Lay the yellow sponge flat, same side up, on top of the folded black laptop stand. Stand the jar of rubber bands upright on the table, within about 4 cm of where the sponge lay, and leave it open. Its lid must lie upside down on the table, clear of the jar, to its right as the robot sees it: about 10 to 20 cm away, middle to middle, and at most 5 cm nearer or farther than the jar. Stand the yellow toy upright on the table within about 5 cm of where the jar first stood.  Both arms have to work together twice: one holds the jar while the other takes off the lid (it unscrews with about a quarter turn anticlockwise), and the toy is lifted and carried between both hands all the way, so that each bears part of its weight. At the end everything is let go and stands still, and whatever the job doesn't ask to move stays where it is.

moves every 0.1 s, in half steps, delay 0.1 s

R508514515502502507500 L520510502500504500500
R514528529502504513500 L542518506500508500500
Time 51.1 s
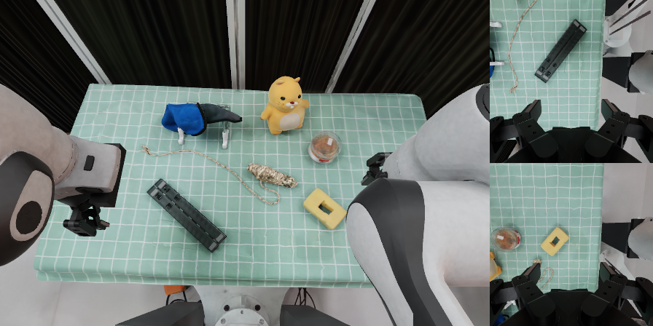C569 R559638280502600497500497400085e558552165 L435639283501600497497497400085e433552167

R523546549504506522500 L569532508500512500500
R528562561504508528500 L588544512501514498500
R530566561503508530500 L591550511499514498500
R531568564503508530500 L593552511498512499500
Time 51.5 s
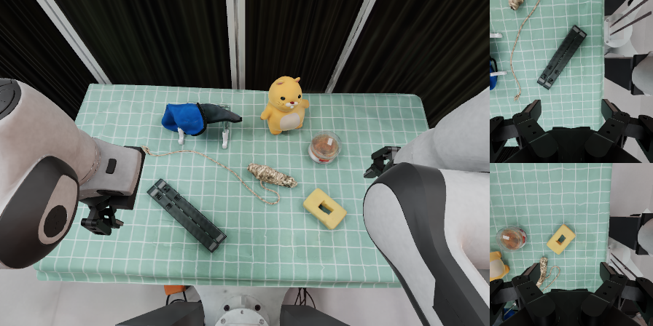C569 R563644287490600500496500400085e560550171 L444642284500600498490498401085e432551169

R532568568503506530500 L595552512498512499500
R531566572504506528500 L597554512498512499500
R522550559504504522500 L574544510499508498500
R521550561504504522500 L574544510499508498500
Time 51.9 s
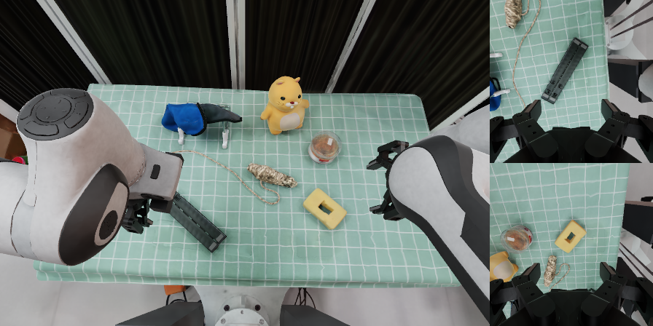C569 R568653294476597503492501400085e563547183 L457648285499600498482498402085e432549175

R520552565505506525500 L578544511499508498500
R524558572505506526500 L590548512499510498500
R522550559502504520500 L574540510498508499500
R527554562502504520500 L578542511496508499500
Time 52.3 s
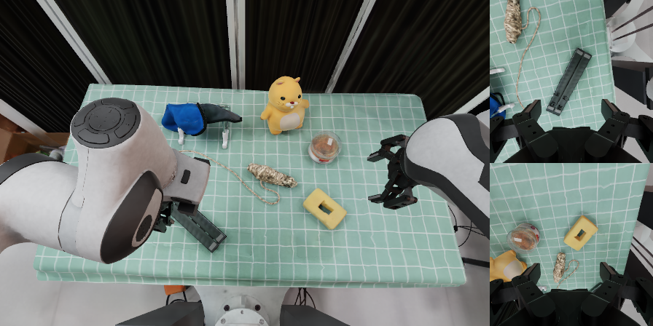C569 R571659302464593506488502401085e565545196 L466653286499600499476499403085e433548181

R526558566504506520500 L583542515497508497500
R530562574507506525500 L595544516497510497500
R526554560505504518500 L580538513497508497500
R530558561503504518500 L581540514496508499500
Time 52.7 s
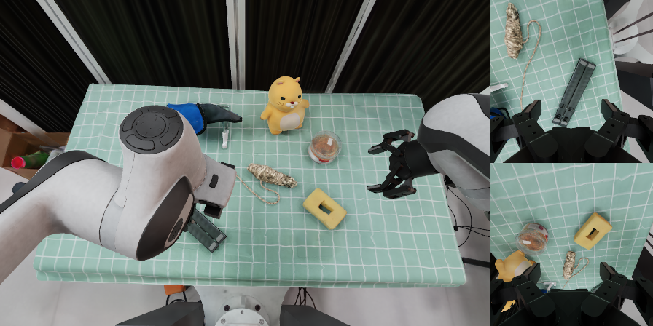C569 R575666310454588511484504401085e566546210 L476658287499600500470499405085e435546188

R527558562504504522500 L587542516496510499500
R527560569504504528500 L595546516496510499500
R524550553502502521500 L580540513496508499500
R528556552502502521500 L581542514496508499500
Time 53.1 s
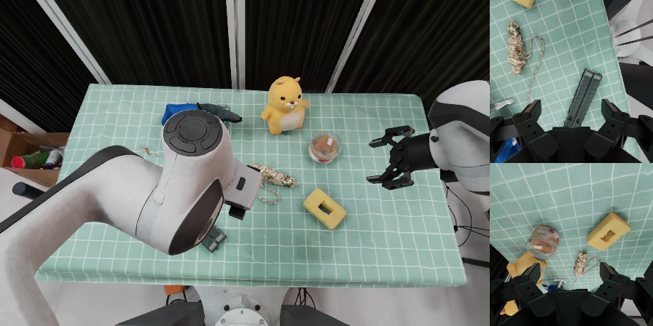C569 R578673318445582515479504402085e566550224 L487663289500600499464499407085e438545196

R526558554503504526500 L583544516498510499500
R526560558505506531500 L593548517498512499500
R524550545503504524500 L575542516498508501500
R522558544503504524500 L578544517498510501500
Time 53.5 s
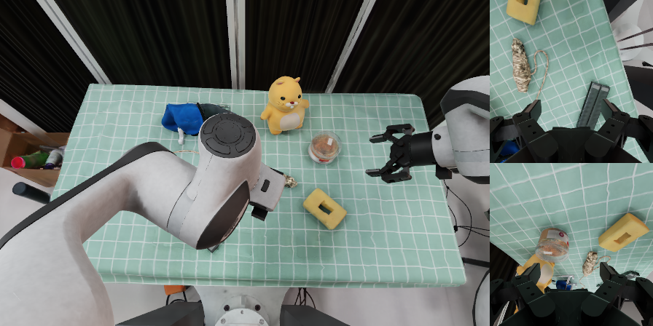C569 R582680324436575519475503403085e568555237 L498667290500600499458499409085e441545205

R516564544505504525500 L582546518499510502500
R514570550506504529500 L592550519499512502500
R511558539506502523500 L575542514499510502500
R508566529504502522500 L579546515498510499500
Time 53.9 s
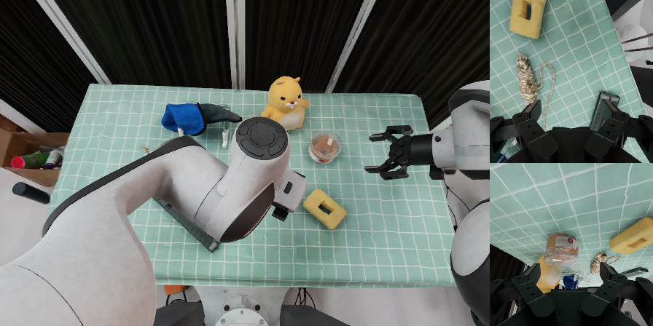C569 R584688329429567522472502404085e572563248 L508672291500600499453499412085e445547214

R503570526506504523500 L582548518500510500500
R498576522507504527500 L592552519500512500500
R499562518506504523500 L577544515500510500500
R497556516506504521500 L581546514498510499500
